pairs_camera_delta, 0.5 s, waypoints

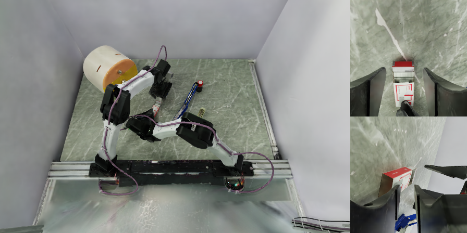R -137 -25 1028, -17 -58 80, -9 -80 -60, 21. L -88 -110 1062, 12 21 97, 91 37 -19, 51. Camera 936, 1 -46 -89

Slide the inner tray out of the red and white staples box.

R: position x=-2 y=+2 z=+0 rotation rx=-0.4 ry=+0.0 rz=+0.2 grip=+1 | L: position x=-6 y=+16 z=+16 rotation rx=-3.4 ry=-1.6 rz=+1.5 grip=+1
